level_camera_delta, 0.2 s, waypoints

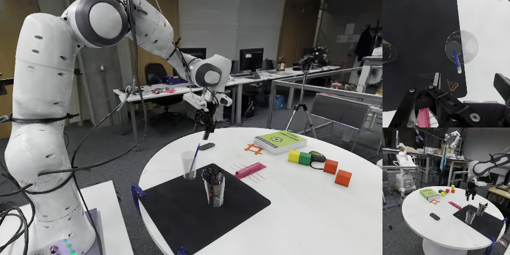R 32 374 848, -27 96 -1, -44 -11 89, 81. Camera 590, -1 37 93, 100 2 0

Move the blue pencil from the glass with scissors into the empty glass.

R503468495499501500499
